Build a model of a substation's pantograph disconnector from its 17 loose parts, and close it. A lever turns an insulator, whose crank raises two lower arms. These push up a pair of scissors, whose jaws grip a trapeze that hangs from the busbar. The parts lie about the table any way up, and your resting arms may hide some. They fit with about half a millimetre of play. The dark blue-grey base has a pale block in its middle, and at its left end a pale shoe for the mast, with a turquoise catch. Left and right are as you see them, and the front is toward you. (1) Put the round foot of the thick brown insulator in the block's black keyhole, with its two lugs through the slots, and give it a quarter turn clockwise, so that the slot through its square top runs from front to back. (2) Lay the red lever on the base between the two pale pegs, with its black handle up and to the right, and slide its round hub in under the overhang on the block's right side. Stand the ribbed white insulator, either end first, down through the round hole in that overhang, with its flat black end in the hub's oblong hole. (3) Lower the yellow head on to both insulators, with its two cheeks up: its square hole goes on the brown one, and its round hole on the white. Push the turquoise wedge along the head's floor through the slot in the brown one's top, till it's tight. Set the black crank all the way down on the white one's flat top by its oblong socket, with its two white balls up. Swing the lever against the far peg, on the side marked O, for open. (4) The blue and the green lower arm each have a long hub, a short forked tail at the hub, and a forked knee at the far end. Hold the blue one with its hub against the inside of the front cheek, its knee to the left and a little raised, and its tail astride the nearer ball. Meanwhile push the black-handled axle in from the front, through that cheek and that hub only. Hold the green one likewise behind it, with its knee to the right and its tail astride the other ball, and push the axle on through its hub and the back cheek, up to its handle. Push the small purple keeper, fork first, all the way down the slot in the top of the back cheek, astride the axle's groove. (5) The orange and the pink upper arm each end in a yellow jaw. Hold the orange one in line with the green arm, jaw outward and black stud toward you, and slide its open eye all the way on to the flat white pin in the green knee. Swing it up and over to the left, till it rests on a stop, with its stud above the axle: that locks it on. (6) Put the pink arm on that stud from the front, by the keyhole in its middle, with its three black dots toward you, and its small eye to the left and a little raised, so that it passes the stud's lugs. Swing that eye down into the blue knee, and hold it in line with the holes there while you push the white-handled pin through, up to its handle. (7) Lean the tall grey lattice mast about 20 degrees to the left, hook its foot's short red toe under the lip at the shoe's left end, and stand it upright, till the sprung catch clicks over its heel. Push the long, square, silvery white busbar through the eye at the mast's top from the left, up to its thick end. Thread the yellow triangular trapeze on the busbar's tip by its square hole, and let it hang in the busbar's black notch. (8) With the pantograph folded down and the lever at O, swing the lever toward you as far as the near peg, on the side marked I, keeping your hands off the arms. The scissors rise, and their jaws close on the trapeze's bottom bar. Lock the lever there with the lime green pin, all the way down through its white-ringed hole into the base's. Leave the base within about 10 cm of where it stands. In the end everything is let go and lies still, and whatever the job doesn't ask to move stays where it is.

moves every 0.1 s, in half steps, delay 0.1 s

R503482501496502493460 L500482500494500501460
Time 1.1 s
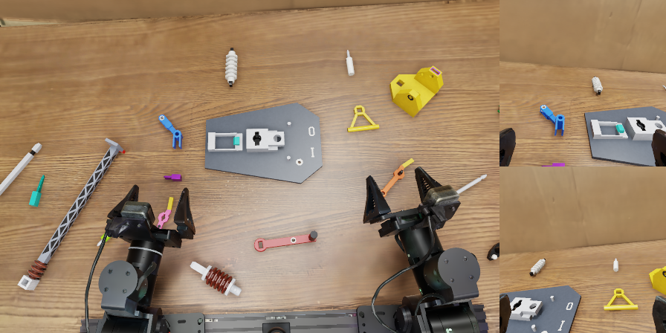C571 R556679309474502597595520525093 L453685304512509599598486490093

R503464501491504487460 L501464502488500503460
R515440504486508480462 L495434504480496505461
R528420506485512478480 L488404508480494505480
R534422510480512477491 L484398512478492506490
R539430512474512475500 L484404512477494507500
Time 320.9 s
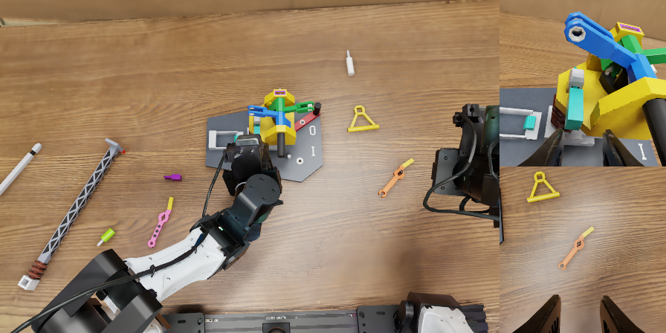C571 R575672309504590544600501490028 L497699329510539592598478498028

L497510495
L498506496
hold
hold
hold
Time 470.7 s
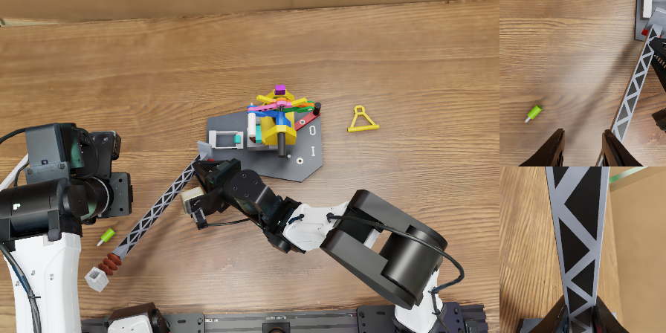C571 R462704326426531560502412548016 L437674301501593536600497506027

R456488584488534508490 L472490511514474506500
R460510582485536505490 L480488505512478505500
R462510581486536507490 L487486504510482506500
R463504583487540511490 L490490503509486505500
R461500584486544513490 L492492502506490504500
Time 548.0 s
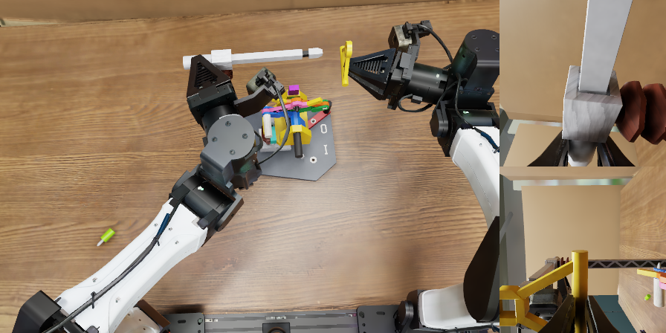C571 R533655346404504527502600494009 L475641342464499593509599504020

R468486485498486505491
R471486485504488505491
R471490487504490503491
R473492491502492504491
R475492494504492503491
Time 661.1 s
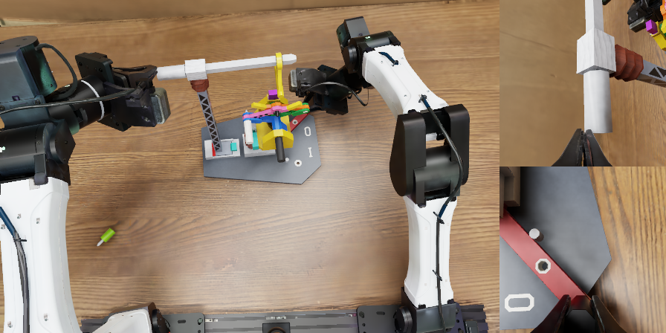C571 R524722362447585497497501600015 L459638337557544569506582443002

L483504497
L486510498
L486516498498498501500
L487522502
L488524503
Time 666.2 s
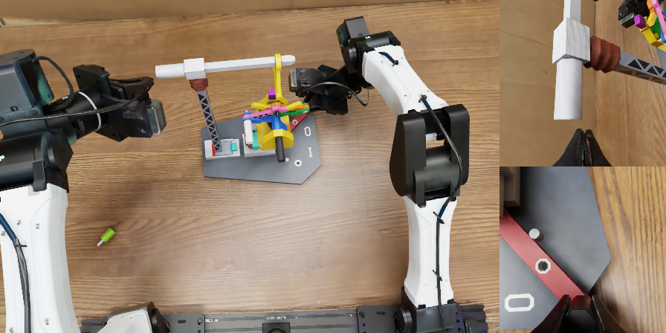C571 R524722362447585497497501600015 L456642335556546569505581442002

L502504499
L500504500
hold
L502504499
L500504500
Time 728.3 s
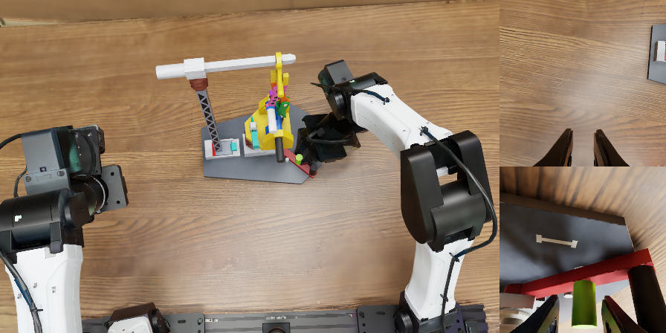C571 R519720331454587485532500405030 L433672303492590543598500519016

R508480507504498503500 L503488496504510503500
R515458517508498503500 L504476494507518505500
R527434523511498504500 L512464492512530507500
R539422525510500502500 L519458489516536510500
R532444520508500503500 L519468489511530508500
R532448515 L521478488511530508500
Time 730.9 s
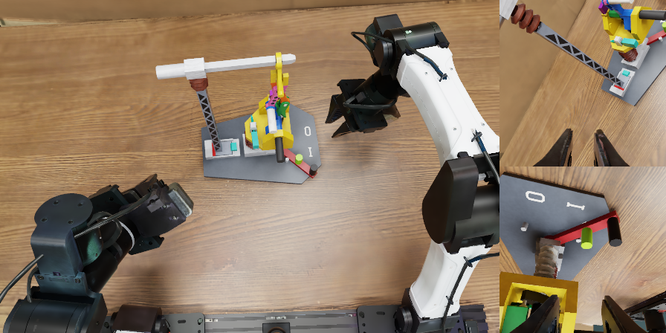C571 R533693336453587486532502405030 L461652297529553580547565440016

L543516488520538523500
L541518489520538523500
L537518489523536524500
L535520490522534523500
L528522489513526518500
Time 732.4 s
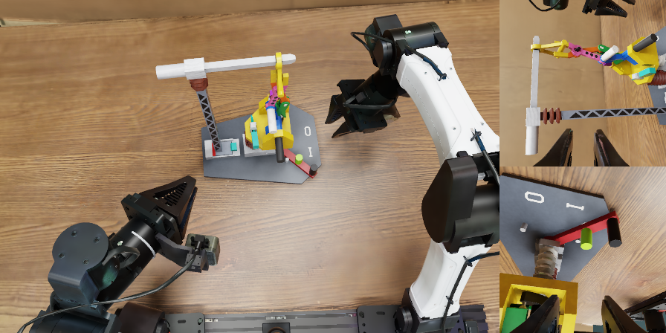C571 R533694336453587486532502405030 L474648295553530580497594467016

L506524495497508504500
L505524496496504502500
L505524496
L503524496496502500500
L502518499
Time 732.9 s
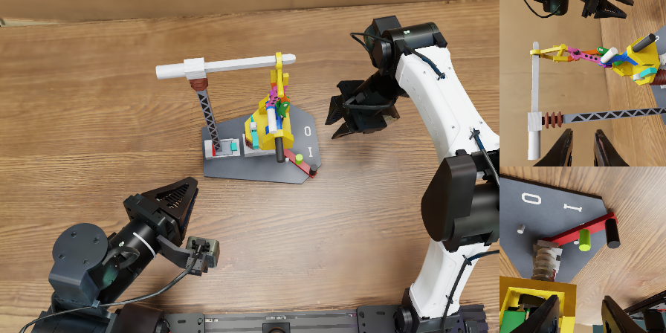C571 R533694336453587485532501405030 L474649295554529579494595469016

L502510499
L504506498
hold
hold
hold
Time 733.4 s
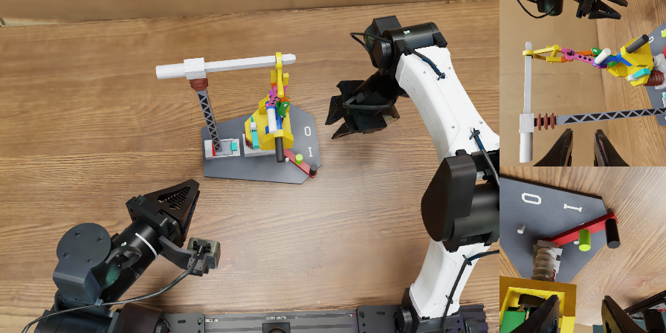C571 R533694336453587485532501405030 L475651295554530578494594468016

hold
hold
hold
hold
hold
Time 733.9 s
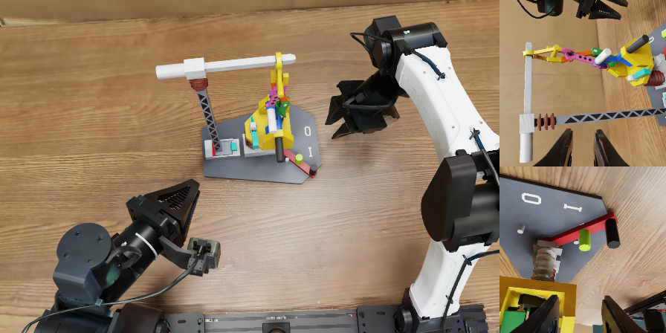C571 R533694336453587485532501405030 L475651295554530578494594468016

hold
hold
hold
hold
hold
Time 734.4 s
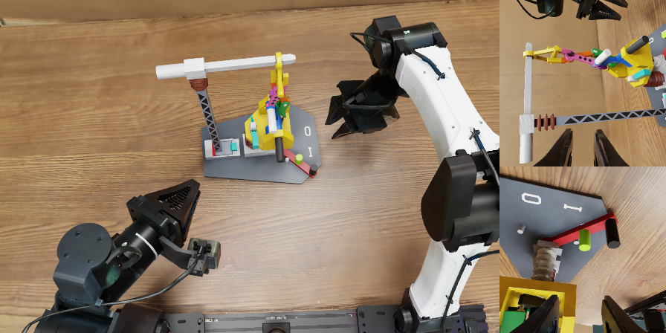C571 R533694336453587485532501405030 L475651295555530578494594468016

hold
hold
hold
hold
hold
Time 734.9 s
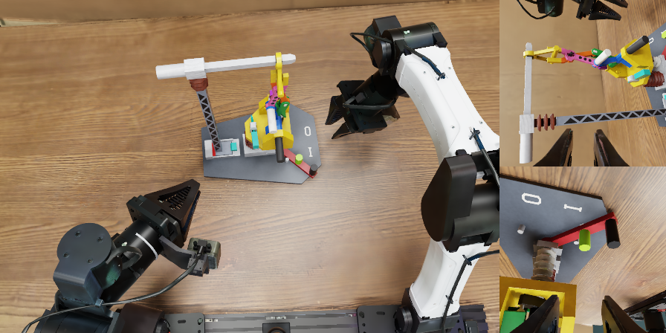C571 R533694336453587485532501405030 L475651295555530578494594468016

done
